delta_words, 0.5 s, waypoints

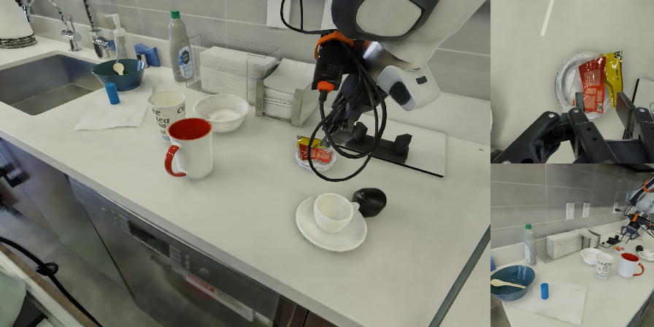R 173 310 474, -22 92 32, 24 -26 93, 39. Camera 398, 0 63 77, 100 0 0

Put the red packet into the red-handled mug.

R left 14 down 60 away 22 tipaway 3 tipleft 1 open 1
